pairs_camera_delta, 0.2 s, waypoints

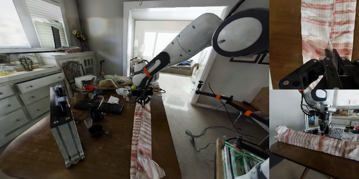R 70 137 765, 10 91 40, -99 5 15, 9. Camera 588, 7 -89 -44

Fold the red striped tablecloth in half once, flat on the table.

position x=-40 y=+10 z=+28 rotation rx=+0.9 ry=+2.7 rz=-3.0 grip=-9
